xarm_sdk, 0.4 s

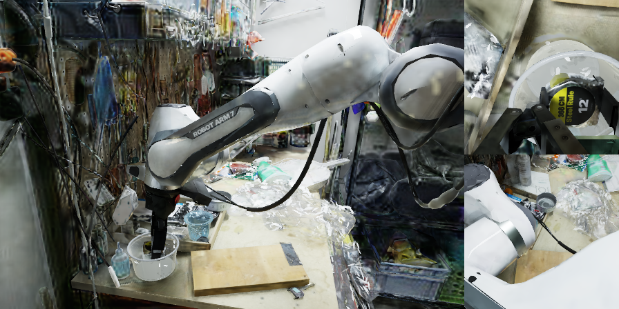R 732 132 52, 9 14 -99, -79 62 2, 54. Camera 209 528 506, 57 -75 -32, -79 -61 2
arm.set_servo_cartesian([732.0, 132.5, 52.4, 179.1, 9.4, -128.3])
arm.set_gripper_position(512)

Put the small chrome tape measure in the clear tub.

arm.set_servo_cartesian([739.3, 136.0, 39.7, 180.1, 10.2, -128.2])
arm.set_gripper_position(130)
